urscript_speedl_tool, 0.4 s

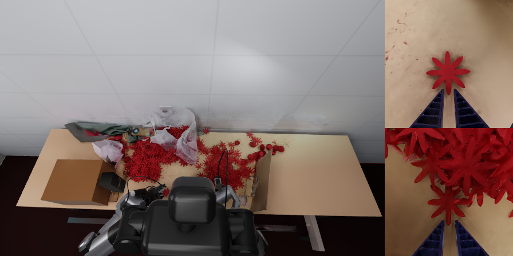R 146 1347 248, -2 97 26, 100 0 8, 17. L -230 1343 250, 45 84 31, 57 0 -82, 17. Camera 1359, -2 87 50, 100 2 0

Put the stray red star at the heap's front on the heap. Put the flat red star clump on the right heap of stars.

speedl(in_tool([-0.001, -0.001, 0.001, 0.00, 0.01, 0.00]), a=5) # right
rq_move(255) # right
speedl(in_tool([-0.003, 0.001, 0.005, 0.01, 0.00, -0.02]), a=5) # left
rq_move(255) # left
